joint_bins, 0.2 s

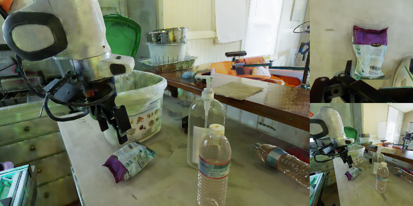R joints -11 -33 1 -164 9 138 -37, 361 -51 121, 14 7 -99, -32 95 2, 88. Camera 286 -507 368, 37 87 -34, 91 -41 -4

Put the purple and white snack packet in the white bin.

129 128 127 128 129 128 127 255
